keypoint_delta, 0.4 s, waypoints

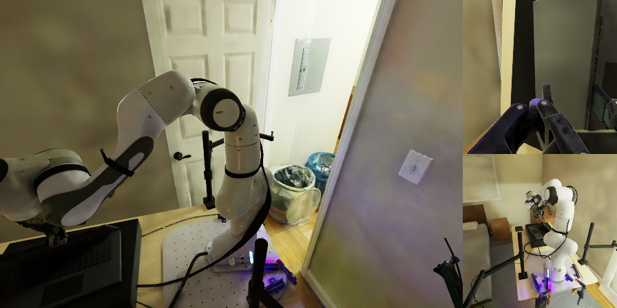R -506 557 445, -18 91 37, 35 41 -84, 42. Camera 759, 0 53 85, 100 0 0

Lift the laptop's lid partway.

R459481571500512480499500485
